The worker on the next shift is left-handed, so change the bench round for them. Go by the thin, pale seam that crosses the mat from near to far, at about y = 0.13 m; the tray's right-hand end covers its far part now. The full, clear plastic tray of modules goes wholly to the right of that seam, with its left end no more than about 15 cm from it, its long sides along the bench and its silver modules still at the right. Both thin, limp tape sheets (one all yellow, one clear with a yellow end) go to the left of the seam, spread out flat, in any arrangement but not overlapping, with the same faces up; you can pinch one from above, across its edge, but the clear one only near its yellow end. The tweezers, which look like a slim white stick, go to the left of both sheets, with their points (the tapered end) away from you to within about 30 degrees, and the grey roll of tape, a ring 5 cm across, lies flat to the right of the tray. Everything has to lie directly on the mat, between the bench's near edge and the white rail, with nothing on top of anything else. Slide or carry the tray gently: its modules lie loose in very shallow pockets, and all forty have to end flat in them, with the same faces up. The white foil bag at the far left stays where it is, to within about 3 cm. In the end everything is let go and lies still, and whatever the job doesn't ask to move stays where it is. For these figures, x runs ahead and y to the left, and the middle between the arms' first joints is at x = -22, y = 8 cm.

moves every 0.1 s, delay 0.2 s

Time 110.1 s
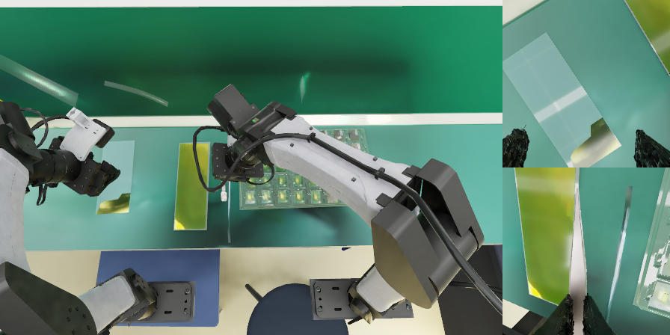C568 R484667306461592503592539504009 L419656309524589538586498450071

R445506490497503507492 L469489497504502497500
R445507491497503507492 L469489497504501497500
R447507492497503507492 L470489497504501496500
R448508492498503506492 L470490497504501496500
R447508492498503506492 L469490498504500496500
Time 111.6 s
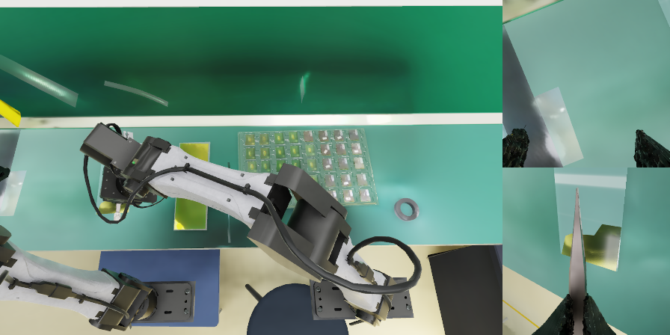C568 R428669294444583501583556501009 L364653307515589542594501465071

R453519490499502503492 L488492496503500494500
R459525489498502501492 L502493496503501494500
R474527490497502498492 L513494496503502493500
R481534492497502496492 L514493498504502494500
R487536493497502495492 L512492499504502495500
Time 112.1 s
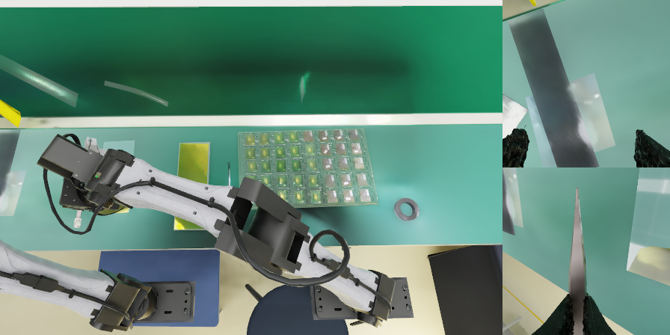C568 R408669291437578502578563501009 L354652305514590542595500469071

R486536494498502496492 L512492500504502495500
R489536492498501495492 L510493499504502496500
R492535491498501495492 L507494499503501498500
R495532491498501496492 L504495499
R497530492498501496492 L503496499
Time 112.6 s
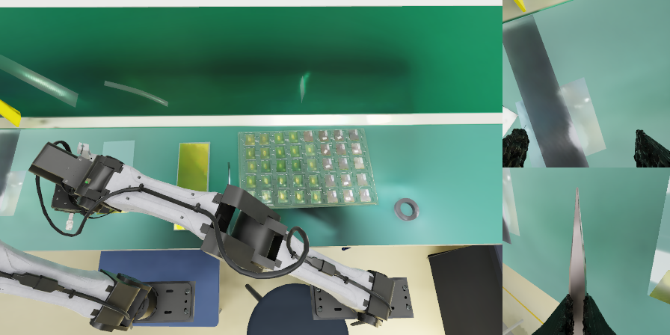C568 R403675292437578503578563500009 L357652305518588545595497467071

R497528493498501496492 L503496499
R497530493499501496492 L502497499
R499531492498501496492 L501496499
R500531492498500496492 L500496499
R500530492498500497492 L500497500
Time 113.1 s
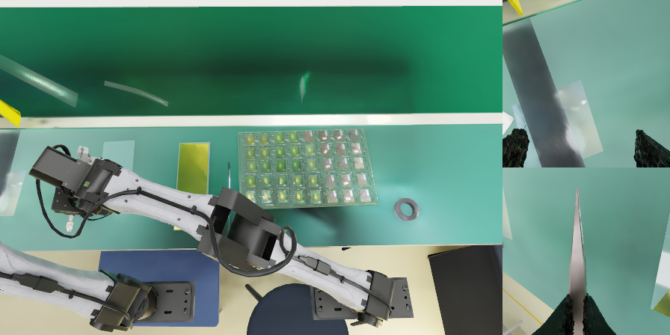C568 R402678291438579503579562499009 L357651305519587545594497467071

R500529492498500497492
R500529492498500497492
R498526492
R498525493
R498525492
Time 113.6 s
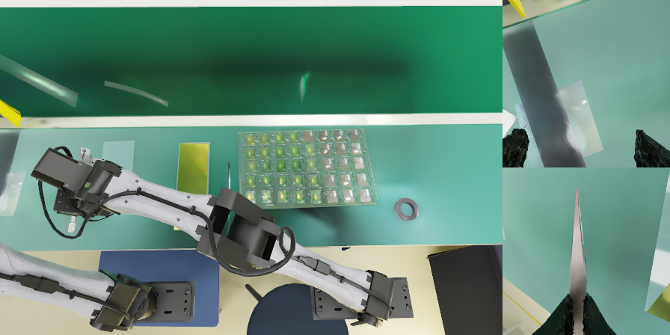C568 R403679291439579502579561499009 L357650305518587546594498467071

R499523493
R499517494
R498507498
R498498501
R500499502
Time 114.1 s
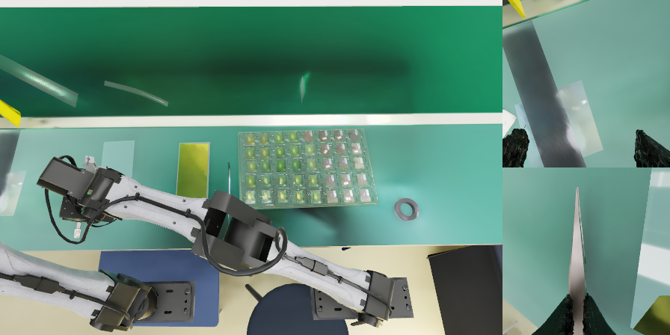C568 R403686289441580501580559499009 L357650305518587546594498467071

R500499502
hold
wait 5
R500499501501500500516
R500499501501500500516
R500499501500500500514
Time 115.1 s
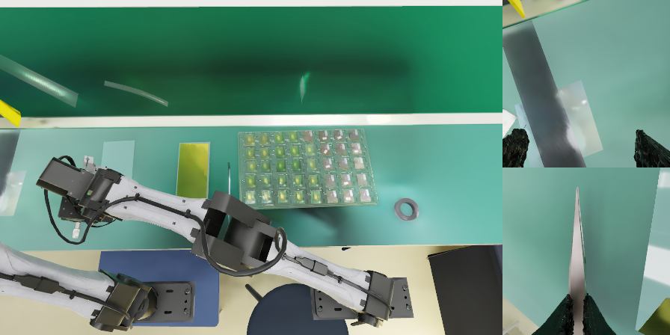C568 R402686289440580501580560498010 L357650305518587546594498467071

R505503499
R505503499
R504503498
R506500498
R508496498
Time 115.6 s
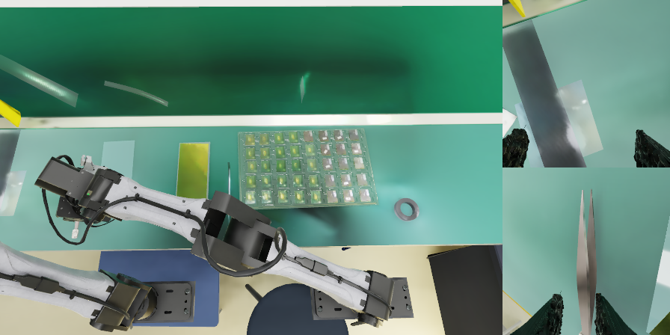C568 R401685289438579502579562499024 L357650305518587546594498467071

R512490498
R515484498
R518477498
R518470499
R522460501
R524449505
R527441508502500502505
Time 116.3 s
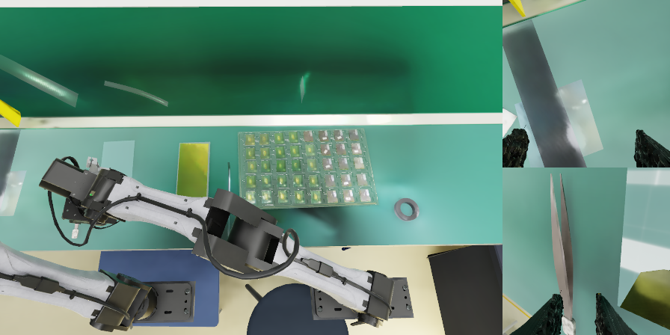C568 R408685287443582500582557498024 L357650305518587546594498467071

R528436510503499501505
R531439509503498498513
R535447507502498493511
R528461504502498494506
R527464504502498493512
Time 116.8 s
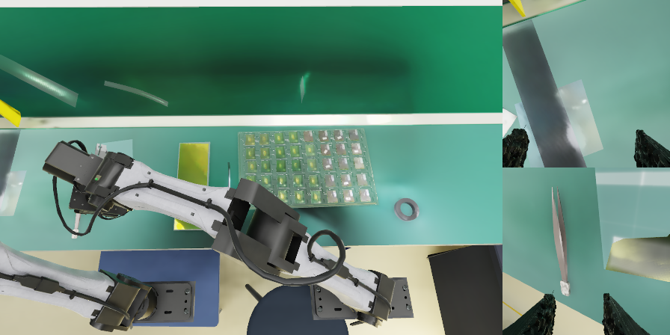C568 R419672291449586501586551497038 L357650305518587546594498467071

R526462504502498494512
R525457506503498495506
R519459506503498497500
R518462505503498498511
R516463504503498499511
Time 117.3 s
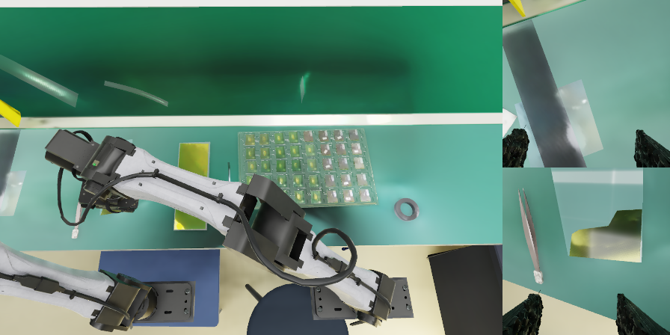C568 R427669292460592500592540497049 L357650305518587546594498467071

R515466503503499499506
R514465504503499499500
R512465505503499500500
R511466505503499501500
R512471505502499500500
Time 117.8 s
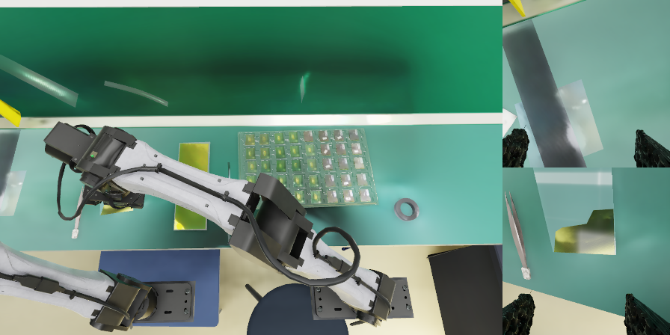C568 R432665293466594501594534498060 L357650305518587546594498467071

R511474504
R507473504502499502500
R505477503502499502500
R504477502502499503500
R502477503503499503500
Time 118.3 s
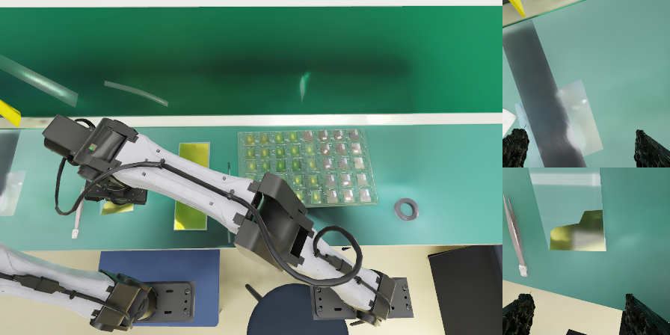C568 R434663294469595501595531498060 L357650305518587546594498467071

R502479503502499503500
R502479503502499503500
R501481502502499504500
R500485501502499503500
R499491499
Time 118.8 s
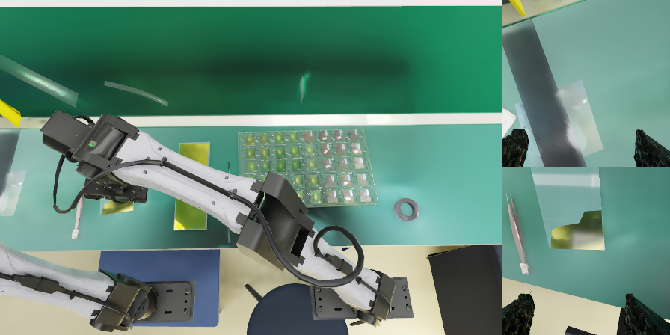C568 R435660295468595502595532499060 L357650305518587546594498467071

hold
R500507499
R499507499
R500507498
R500507498
R501507498
R500505499
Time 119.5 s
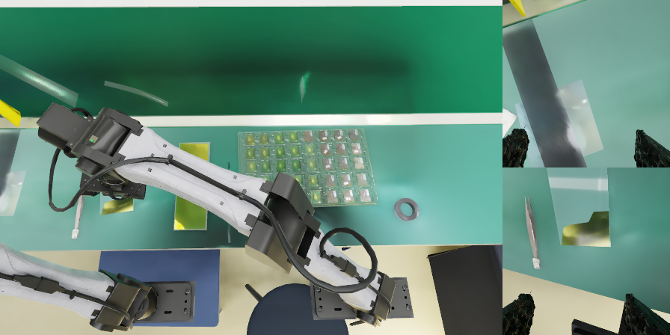C568 R435656295465594503594535500060 L357650305518587546594498467071

R500505499
R500503500
R500503500
R500503500
R500503500
R500503500
R500503500
R500503500
R499502500
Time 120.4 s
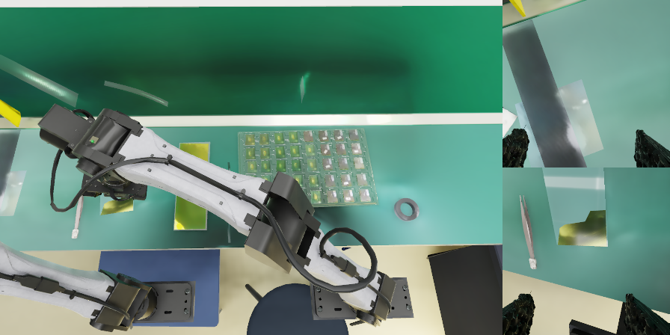C568 R435657294466594503594534500060 L357650305518587546594498467071

hold
hold
hold
hold
hold
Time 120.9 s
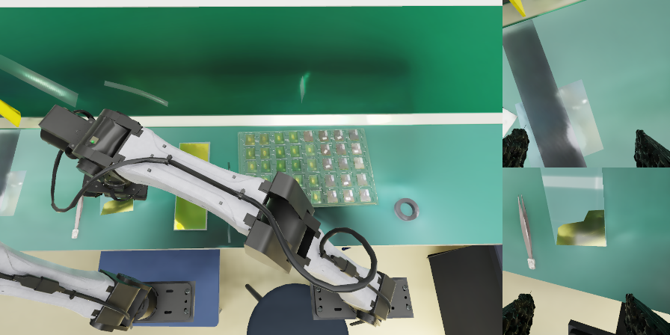C568 R436657294466594503594534500060 L357650305518587546594498467071

done
